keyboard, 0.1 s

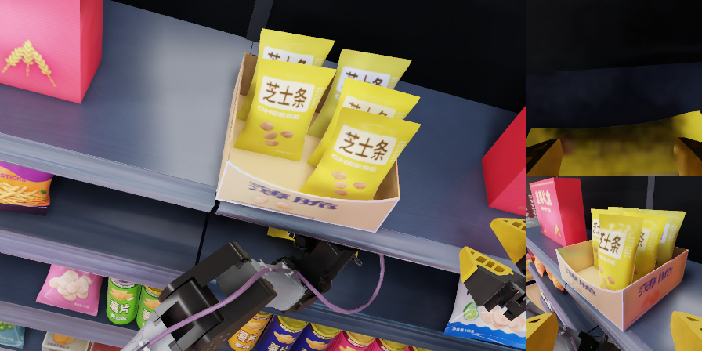R 424 556 403, -67 1 74, 74 1 67, 69. L 345 911 666, 24 24 94, 97 -1 -24, 68. Camera 984, 18 76 62, 97 -24 0

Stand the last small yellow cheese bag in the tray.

L> d4 f1 w14 k1 e1
